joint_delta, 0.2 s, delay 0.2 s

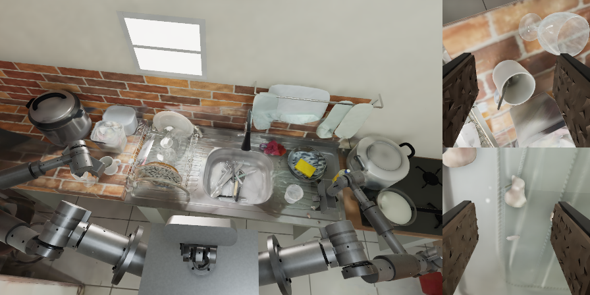R joints 93 -50 -98 -94 63 82 -69, 328 -552 59, 0 -1 -100, 100 -1 0, 43. L joints 75 32 -71 -132 -62 100 140, 322 546 316, 13 32 -94, 32 88 34, 43. Camera -124 -40 1328, 51 1 -86, 6 -100 3

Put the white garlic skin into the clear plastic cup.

R507470472537477465487499 L500500500500500500500501
